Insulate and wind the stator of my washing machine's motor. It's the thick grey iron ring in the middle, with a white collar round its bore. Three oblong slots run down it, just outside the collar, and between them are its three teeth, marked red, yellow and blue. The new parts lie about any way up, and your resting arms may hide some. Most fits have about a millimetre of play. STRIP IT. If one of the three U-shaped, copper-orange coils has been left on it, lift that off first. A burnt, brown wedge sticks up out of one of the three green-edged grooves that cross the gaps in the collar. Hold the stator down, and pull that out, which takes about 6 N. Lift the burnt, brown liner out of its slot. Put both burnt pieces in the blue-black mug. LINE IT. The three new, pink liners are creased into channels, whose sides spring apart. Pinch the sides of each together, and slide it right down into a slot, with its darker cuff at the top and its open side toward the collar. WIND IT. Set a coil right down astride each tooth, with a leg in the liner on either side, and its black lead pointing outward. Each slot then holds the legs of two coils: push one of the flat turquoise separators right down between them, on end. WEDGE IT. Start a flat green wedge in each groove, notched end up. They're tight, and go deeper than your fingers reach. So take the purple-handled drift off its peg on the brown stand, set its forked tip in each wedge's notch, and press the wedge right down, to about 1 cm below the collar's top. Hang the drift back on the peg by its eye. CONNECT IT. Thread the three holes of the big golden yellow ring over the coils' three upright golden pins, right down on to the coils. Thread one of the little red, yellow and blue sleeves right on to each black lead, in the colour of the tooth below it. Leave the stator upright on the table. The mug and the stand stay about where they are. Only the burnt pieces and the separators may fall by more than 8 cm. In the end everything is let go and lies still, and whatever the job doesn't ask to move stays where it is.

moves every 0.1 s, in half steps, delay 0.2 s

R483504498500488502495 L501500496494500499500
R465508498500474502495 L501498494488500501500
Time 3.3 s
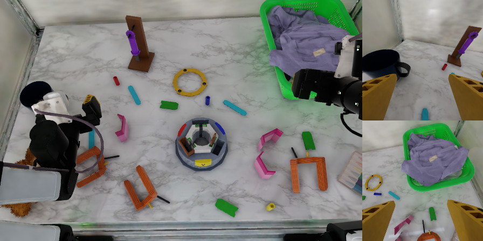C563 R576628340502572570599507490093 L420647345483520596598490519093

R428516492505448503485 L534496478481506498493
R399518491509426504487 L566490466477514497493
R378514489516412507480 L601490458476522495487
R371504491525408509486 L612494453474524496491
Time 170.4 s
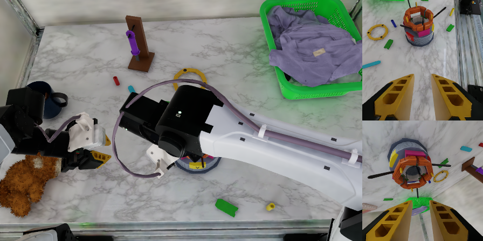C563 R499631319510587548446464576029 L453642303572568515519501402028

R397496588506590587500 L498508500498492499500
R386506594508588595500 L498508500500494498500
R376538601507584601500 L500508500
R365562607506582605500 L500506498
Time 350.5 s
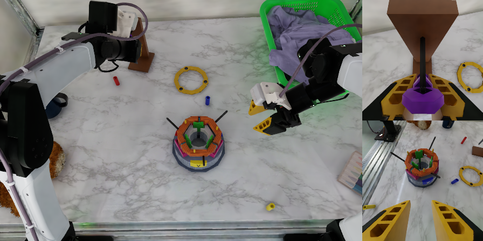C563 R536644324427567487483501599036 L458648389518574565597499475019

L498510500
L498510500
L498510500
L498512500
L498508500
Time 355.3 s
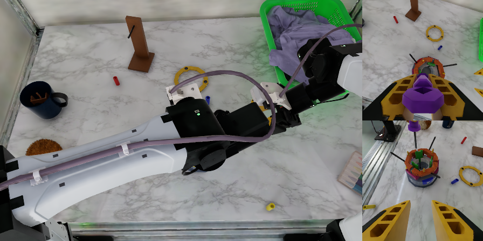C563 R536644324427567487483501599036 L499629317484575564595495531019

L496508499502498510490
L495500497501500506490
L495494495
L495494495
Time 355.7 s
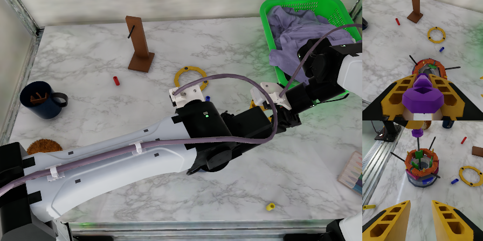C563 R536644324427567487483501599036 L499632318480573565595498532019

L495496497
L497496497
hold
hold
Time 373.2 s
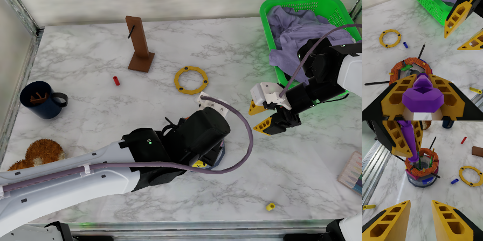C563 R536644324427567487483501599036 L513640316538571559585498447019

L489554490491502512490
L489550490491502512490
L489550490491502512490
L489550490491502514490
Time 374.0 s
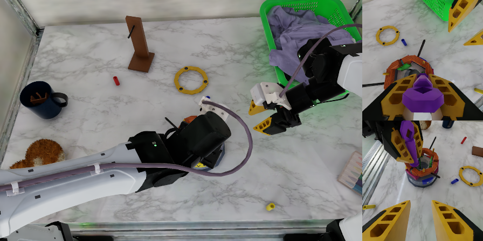C563 R536644324427567487483501599036 L514644316537572558585499447019

L488528491494500510490
L488528491494500510490
L488528491494500510490
L488528491494500510490
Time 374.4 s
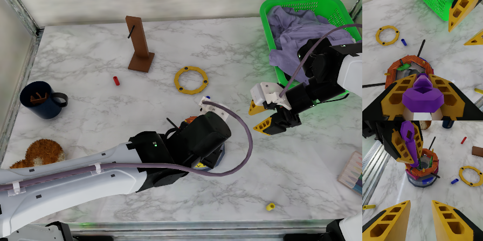C563 R536644324427567487483501599036 L514644316537572558585499447019

L488528491494500510490
L488528491494500510490
L488528491494500510490
L488528491494500510490
L488528491494500510490
L492518494495500505490
L495510497499500502490
L498502499
L498492499
L498486499
L495480497
L493466497
L495452497499500502490
L493430496497500505490
L491410496
L496396499500504502490
L500390500501510498490
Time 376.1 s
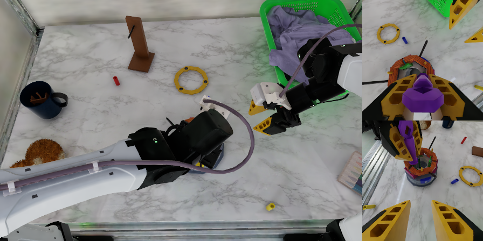C563 R536644324427567487483501599036 L512641315533576555584502446019

L506402501500530500490
L507418504497550505490
L504432509497560505490
L507440511497564505490
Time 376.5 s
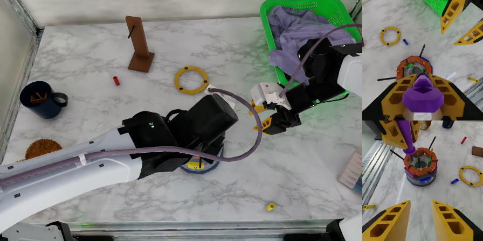C563 R536644324427567487483501599036 L512634314534581548578504437018

L511450510498566500490
L512454509497566497490
L511454510500566492490
L513448511501566487490
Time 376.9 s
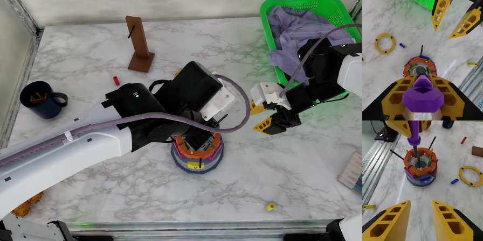C563 R536644324427567487483501599036 L510632317541586532557503418018

L515446511506566480490
L515444513507566476490
L513446513510564471490
L514444515511562469490
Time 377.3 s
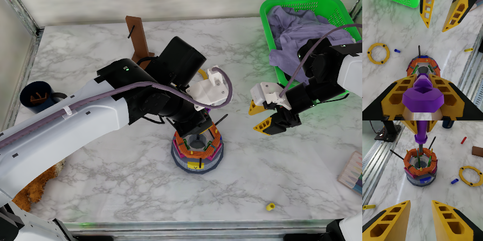C563 R536644324427567487483501599036 L509632319548586517536498407018

L512448518513556466490
L509450521515548466490
L511460520516536470490
L513468520516526474490
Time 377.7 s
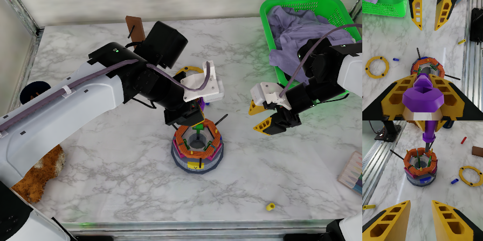C563 R536644324427567487483501599036 L507632323560580502509496400019

L517478510511518479490
L516490507508514482490
L516488507509508484490
L515478511509506486490
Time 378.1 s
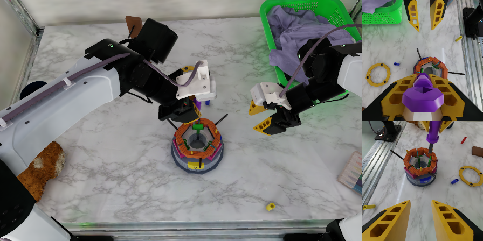C563 R536644324427567487483501599036 L506633323564577497500496400019

L518466516511504485490
L519460518513504485490
L519460518513502485490
L519460518512502483490
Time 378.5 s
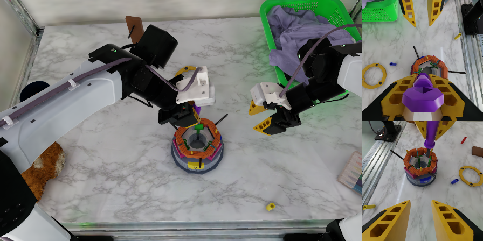C563 R536644324427567487483501599036 L506636322563577495498495400019

L516462515511502485490
L511466512508502490490
L506472509506500492490
L503478505505500495490
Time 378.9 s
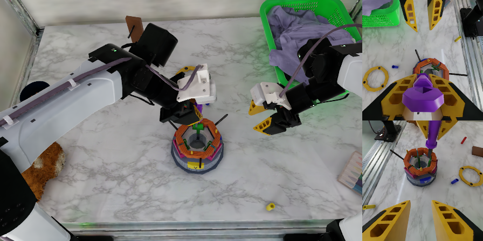C563 R536644324427567487483501599036 L507634323567574496497498400019

L500486502
L498490499
L500490498
L498492499
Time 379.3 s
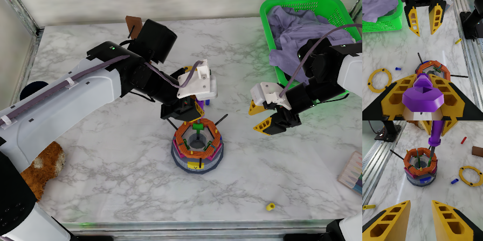C563 R536644324427567487483501599036 L508632325568573497497499400019

L498492499
L498492499
L498494499
L498496499
hold
L498504499
L500504498
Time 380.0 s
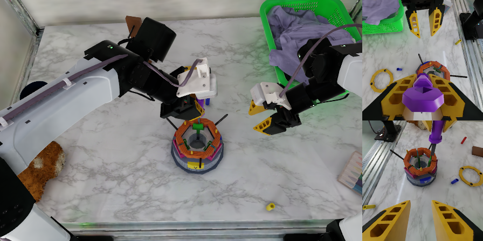C563 R536644324427567487483501599036 L508631325569573498497500400019

L500504498
L500504498
L500504498
L500504498
L500504498
L500504498
L500504498
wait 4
L499504494
L498506492
L499506488
L499508486500500500490
L497508486
L496510491
L499508494
L501508496
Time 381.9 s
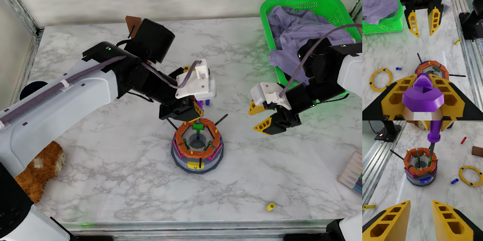C563 R536644324427567487483501599036 L507631324569573498497500400019

L501508496
L501506498
L502504500
L504500501
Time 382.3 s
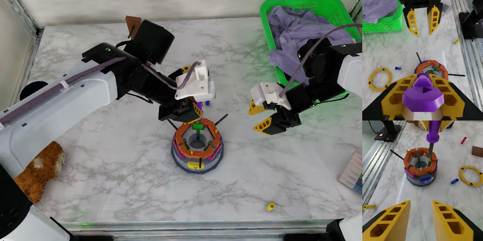C563 R536644324427567487483501599036 L507632323568573498497499400019

L504500501
L504500501
L502500501
hold
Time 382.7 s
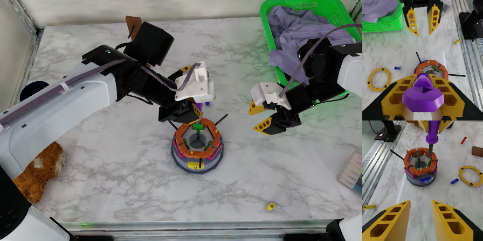C563 R536644324427567487483501599036 L507632323569572498498500400019

hold
hold
L500510500
L500518500
L500528500
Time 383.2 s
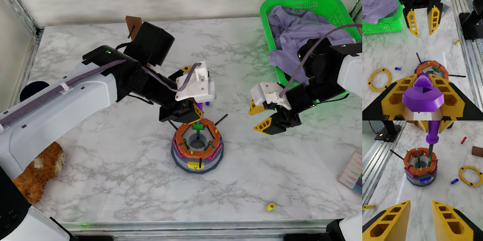C563 R536644324427567487483501599036 L508632323569572499497500400019

L500532502
L499532502499498502490
L496532501497498505490
L494536501497498505490
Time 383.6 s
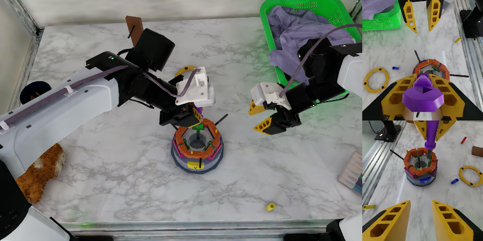C563 R536644324427567487483501599036 L507636322569572498497500400019

L492544500496498507490
L492550500496498507490
L492552500496498507490
L492556500494498508490
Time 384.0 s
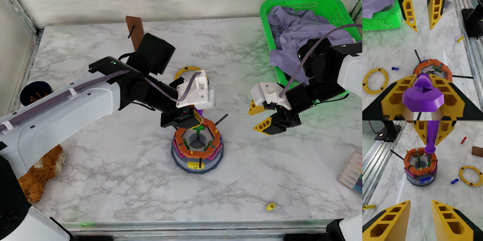C563 R536644324427567487483501599036 L508638323570572499498501400019

L492556500494498508490
L489558496490498511490
L486560495488498511490
L486554495489498513490
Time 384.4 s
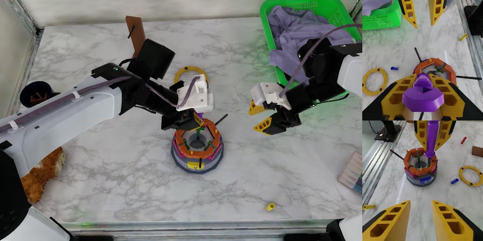C563 R536644324427567487483501599036 L508641323570572500498503400019

L486552495489498513490
L486550495488498511490
L486548495488498511490
L486548495487498513490
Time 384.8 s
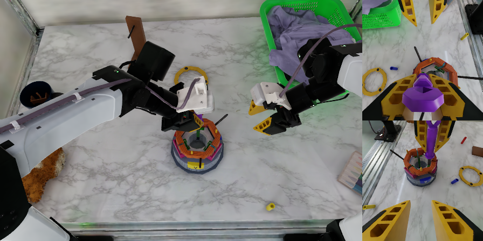C563 R536644324427567487483501599036 L508642323570571501498503400019

L486546495487498513490
L486542495488498511490
L488530493490498509490
L488526493492500508490
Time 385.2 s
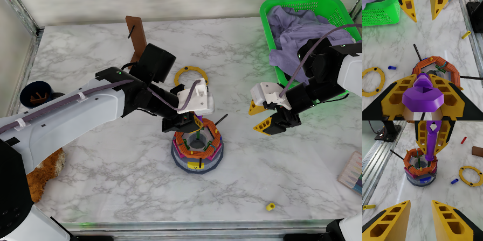C563 R536644324427567487483501599036 L508644323569572500498502400019

L490526492492500508490
L490526492492500508490
L490526492492500508490
L490524492492500508490
L490526492492500508490
L492526492492500508490
L490524492492500508490
L490524492492500508490
L492526492492500508490
L495516495495500505490
L497508497497500503490
L498498499499500502490
L498490499
L497484497
L495478497
L495464495497500503490
L494450493
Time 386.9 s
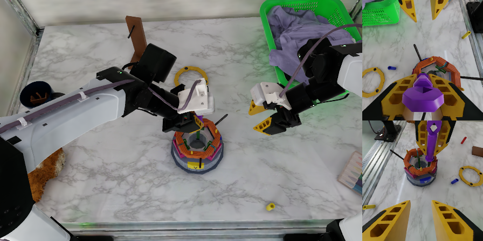C563 R536644324427567487483501599036 L508644323569572500498501400019

L496426493
L499404494
L494396512503492497490
L490396527507484494490
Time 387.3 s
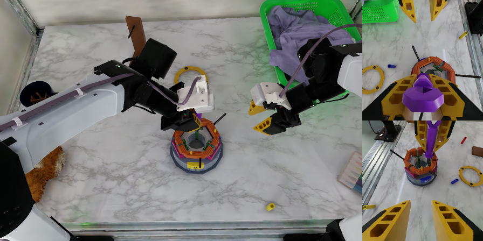C563 R536644324427567487483501599036 L506640322566575497499497400019

L460428567509458496490
L432454604512434497490
L408472626514418497490
L405478631518416496490
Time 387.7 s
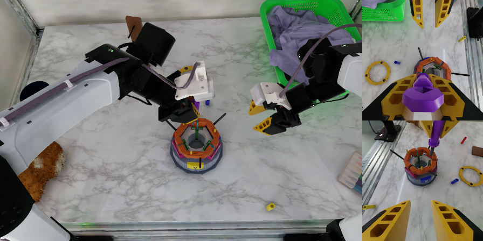C563 R536644324427567487483501599036 L502635328562578505513495401019

L408482632519418494490
L415470637524418490490
L416468643530418487490
L414474643530418487490
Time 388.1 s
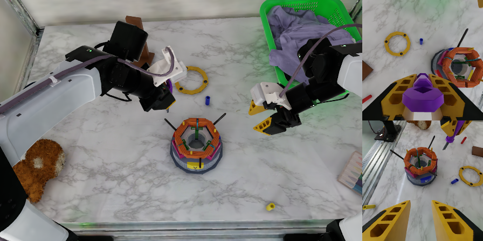C563 R536644324427567487483501599036 L485642344549583527553497415019

L411482646529420485490
L409488648529420485490
L407494641529424485490
L410494634529428485490
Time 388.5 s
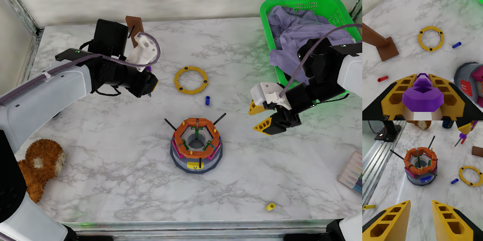C563 R536644324427567487483501599036 L470647361533582547582500442019

L432482625530444487490
L452470620530456489490
L481444611533474490490
L500422607535484490490
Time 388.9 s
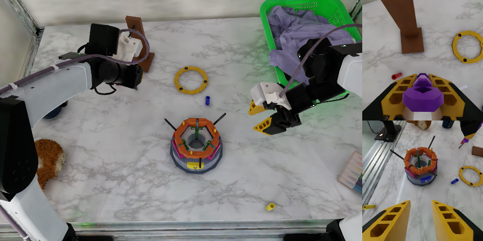C563 R536644324427567487483501599036 L459657372519582554594500467019

L503426582531490491490
L500428564529494491490
L499430549527494494490
L499432549525496494490
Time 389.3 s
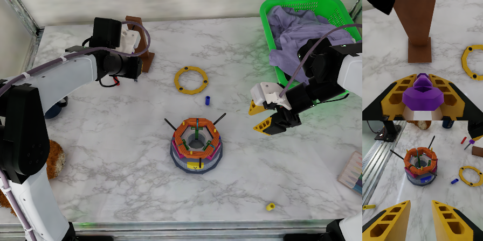C563 R536644324427567487483501599036 L458657380516580558596500474019

L499432549527496494490
L501432549525496494490
L500440543523496495490
L499450533519498495490
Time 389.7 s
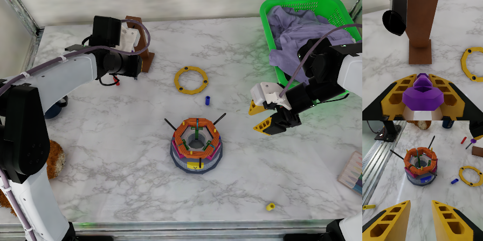C563 R536644324427567487483501599036 L458655382516579560597500474019

L499468521514498497490
L500480510508500498490
L501484504
L502488501
